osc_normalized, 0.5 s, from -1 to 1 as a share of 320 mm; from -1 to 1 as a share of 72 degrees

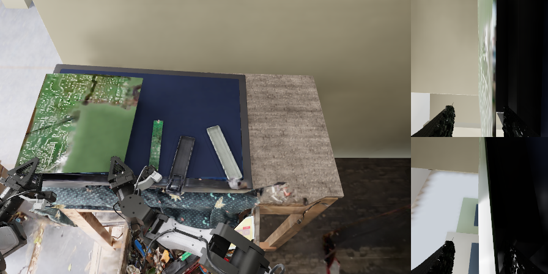R 412 209 167, 91 41 3, 5 -4 -100, 41. L 411 432 159, 91 -42 5, 6 0 -100, 41. Camera 17 6 969, 52 -6 -85, -2 -100 5

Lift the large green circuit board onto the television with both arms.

[0.000, -0.001, 0.010, 0.004, -0.004, 0.000, 0.02, 0.001, -0.001, 0.011, 0.003, -0.002, -0.003, 0.01]
